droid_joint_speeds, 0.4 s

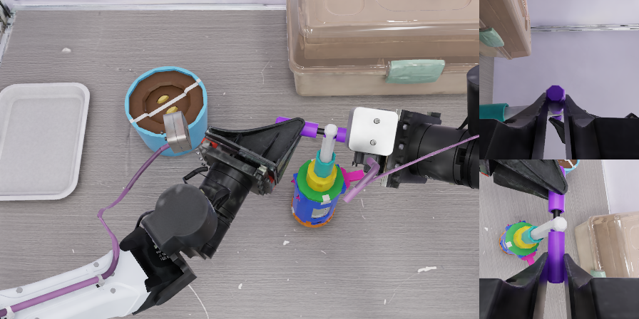R joints 23 69 74 -41 -31 -55, 292 -115 294, 44 75 -50, 85 -17 49, 18. L joints -51 85 41 50 -23 -88, 313 -29 282, 88 -47 9, -7 6 100, 18. Camera 0 8 856, 42 4 -90, 2 -100 -4

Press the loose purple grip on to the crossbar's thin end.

[0.01, -0.01, -0.02, 0.03, -0.02, 0.00, 0.95, -0.03, 0.04, 0.02, 0.03, 0.03, 0.01, 0.97]
